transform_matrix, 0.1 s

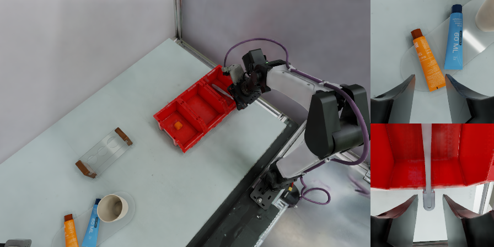R 274 -459 49, 30 -2 -96, -10 -100 -1, 37. L 353 322 117, 48 -56 -67, -74 -67 3, 45. Camera 153 -18 764, 29 -28 -91, -72 -70 -1
right matrix: 0.951 -0.095 0.295 0.274 -0.093 -0.995 -0.022 -0.459 0.296 -0.007 -0.955 0.049; gripper: 0.037
left matrix: 0.466 -0.744 0.478 0.353 -0.487 -0.667 -0.564 0.322 0.739 0.030 -0.673 0.117; gripper: 0.045

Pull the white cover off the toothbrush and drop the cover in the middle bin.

right matrix: 0.953 -0.094 0.287 0.273 -0.090 -0.996 -0.027 -0.459 0.288 -0.001 -0.958 0.046
left gripper: 0.046
